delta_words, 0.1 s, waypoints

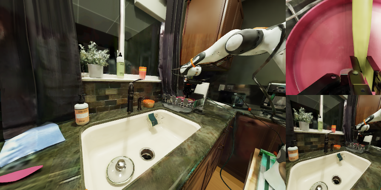R 478 189 890, 3 99 -12, -98 0 -21, 13. Camera 305, 1 21 98, 100 -6 0

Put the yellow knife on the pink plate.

R left 4 down 12 away 4 tipaway 1 ccw 1 tipleft 2 close 13
